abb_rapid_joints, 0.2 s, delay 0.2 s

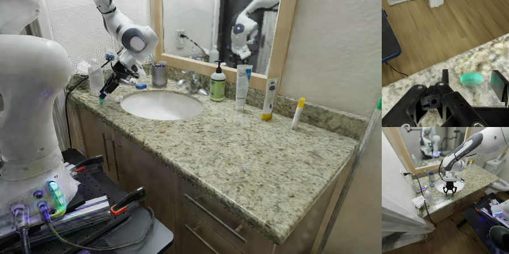R joints 38 27 -9 -113 42 108 31, 368 369 49, -60 34 -72, 49 87 1, 56. Camera -88 -580 388, 66 61 -45, 68 -73 2
MoveAbsJ [37.8,26.7,-9.2,-113.2,42.3,107.6,31.2], vmax, fine, tool0;
g_MoveTo 55.9;

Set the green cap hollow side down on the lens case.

MoveAbsJ [37.6,28.4,-9.2,-111.7,43.1,106.8,32.0], vmax, fine, tool0;
g_MoveTo 56.0;
